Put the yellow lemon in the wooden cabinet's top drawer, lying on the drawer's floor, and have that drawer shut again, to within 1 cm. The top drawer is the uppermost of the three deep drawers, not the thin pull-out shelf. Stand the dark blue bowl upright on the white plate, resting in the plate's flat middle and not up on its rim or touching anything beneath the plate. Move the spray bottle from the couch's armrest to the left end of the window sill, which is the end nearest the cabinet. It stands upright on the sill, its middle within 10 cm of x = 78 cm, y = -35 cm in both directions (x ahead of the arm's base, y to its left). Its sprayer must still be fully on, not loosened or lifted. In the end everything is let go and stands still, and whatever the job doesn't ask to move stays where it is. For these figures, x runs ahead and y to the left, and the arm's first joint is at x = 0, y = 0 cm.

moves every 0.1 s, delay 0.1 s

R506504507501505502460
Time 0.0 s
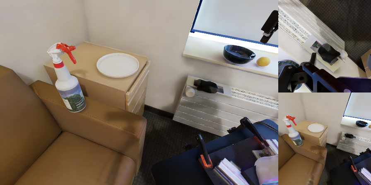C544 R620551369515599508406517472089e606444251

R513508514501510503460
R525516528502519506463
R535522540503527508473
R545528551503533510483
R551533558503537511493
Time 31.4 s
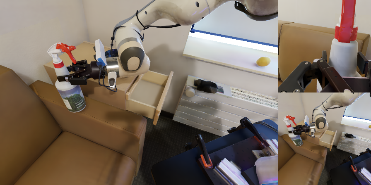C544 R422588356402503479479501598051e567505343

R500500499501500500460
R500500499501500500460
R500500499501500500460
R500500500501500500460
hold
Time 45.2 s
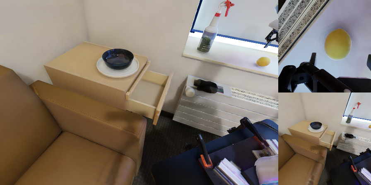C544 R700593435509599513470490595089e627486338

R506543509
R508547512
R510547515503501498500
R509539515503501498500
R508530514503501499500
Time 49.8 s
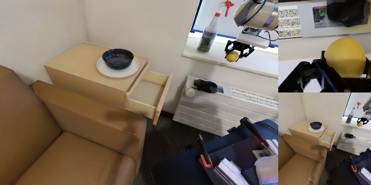C544 R640606432498599514409493542059e610473333

R412491473503459497490
R413491474504459497490
R414491476504459497490
R415492477504460496490
R415492478504460496490
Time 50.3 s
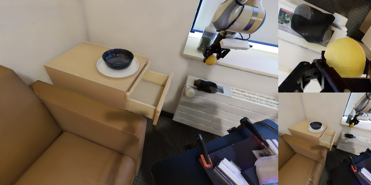C544 R604609425493599511400494494059e602468330

R415492479504460497490e484488488
R415493480505459497490e485491490
R416493482505459498490
R417495483505460498490
R416499485504460498490
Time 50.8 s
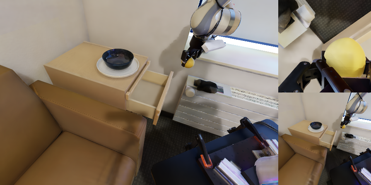C544 R569610418491599507415496448059e594468330

R415504487504460498490
R419515491503462498490
R423526494503464499490
R438543498503470499490
R450556502503476499490
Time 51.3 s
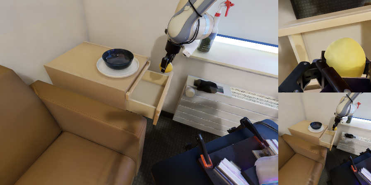C544 R538617411491600503446498416059e585474333

R467566507503483500490
R478571512504488501490
R486572515505492502490
R489572516505494502490
R490566516505495502490
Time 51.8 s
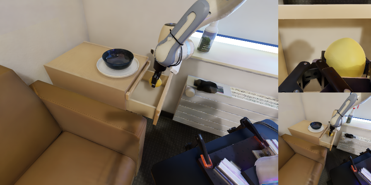C544 R529644408492600499459496409059e577493342

R488560516505495502490
R488545517506496502490
R487532517506496503490
R488520516506496503490
R489513516506496502490
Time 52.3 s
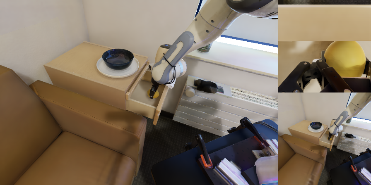C544 R529667408492600499460496408059e574513347

R490504515505496502490
R490497514505496502490
R492496513505496502490
R493497511505496502490
R493497510505496502490
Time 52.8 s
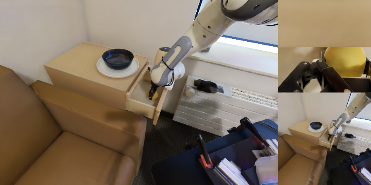C544 R528670409492600500460497408059e573517347

R493496510505496502490
R493497509504497502490
R495498506503498501490
R497497503
R498497501
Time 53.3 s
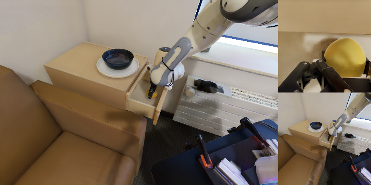C544 R526670412490599503463500407059e573518347

R500498499
R501498499
R502498499
R502498499
R501498498
R501498498
R501498498
R501498498
R501498498
R501498498
R501498498
R501498498
R501498498
R501498498
R501498498
R501498499499500500530
R501498499499500500530
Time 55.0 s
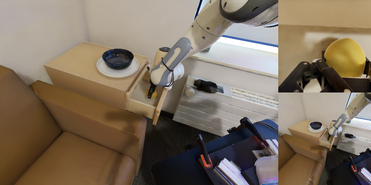C544 R526669412490599504463500407059e573518347

R501499499499500500530
R501500499499500500522
R500501498499500500513
R500502498
R499502498
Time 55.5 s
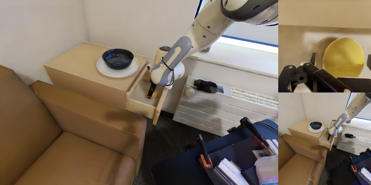C544 R526669412491599504463500407089e573517347

R499501499
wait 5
R500489500
R500477500
R501453500
R503433499
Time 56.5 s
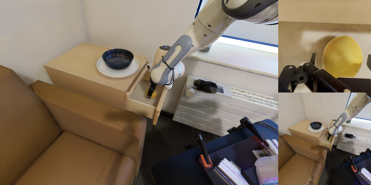C544 R526666412490599504463500407089e574514347

R509415495
R515405490500500500500
R539419479502500505500
R560437468503500510500
R580464460505500515500
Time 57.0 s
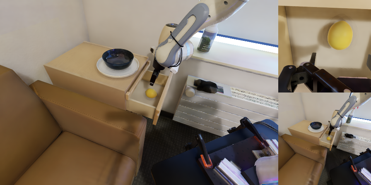C544 R529639413487599506463500407089e582493343

R590483457506500518500
R578514462508500520500
R561538469509500521500
R527562484509501519500
R500580497508501518500
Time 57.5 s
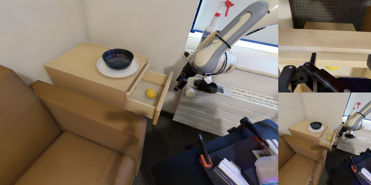C544 R560639399467594511464498407089e614488342

R473573511507501514500
R459562522506502511500
R454540530506502507500
R455523533505502503500
R452513534504501501500
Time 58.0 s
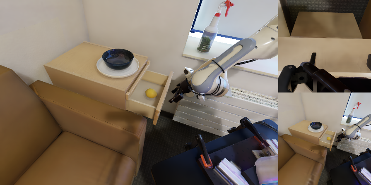C544 R553659397453587515465497407089e625513347

R448508535503502499500
R442507535502503499500
R435507536502503499500
R432507537502502500500
R431507537502502500500
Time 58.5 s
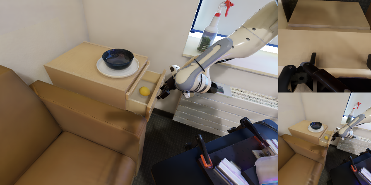C544 R535660406453587516465498406089e611517351

R436507534502502500500
R441508533502503500500
R454508528502503501500
R465508523502503500500
R476509519501503500500
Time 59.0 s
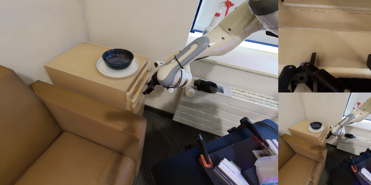C544 R514659414453587516466499406089e595521352

R481509517501503500500
R483509516501503500500
R483509515501503500500
R486508513501503500500
R489508511
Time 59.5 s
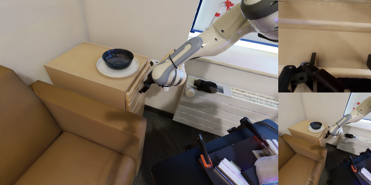C544 R509659417453587516465499406089e591524351

R492508510
R494508509
R494508508
R494507507
R494505506
